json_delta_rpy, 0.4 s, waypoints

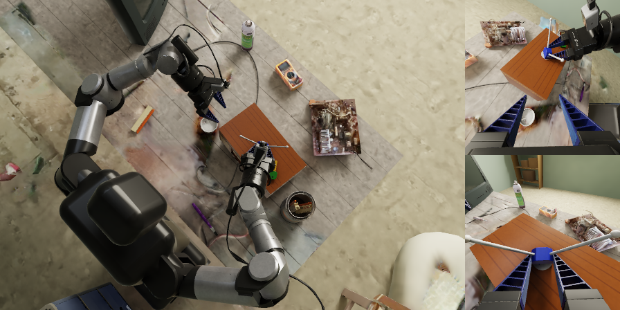R 513 -104 188, 75 45 -48, 51 -86 -1, 42. L 481 80 250, 10 -74 -66, -88 -38 29, 70. Camera 210 -256 1451, 15 16 -97, 70 -71 -1

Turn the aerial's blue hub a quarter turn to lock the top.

{"right": {"position": {"x": -2.7, "y": 2.2, "z": -1.9}, "rotation": {"roll": -0.4, "pitch": 0.3, "yaw": -10.4}, "grip": 0.00}, "left": {"position": {"x": -0.1, "y": -0.2, "z": 0.1}, "rotation": {"roll": 0.0, "pitch": 0.1, "yaw": 0.0}, "grip": 0.67}}
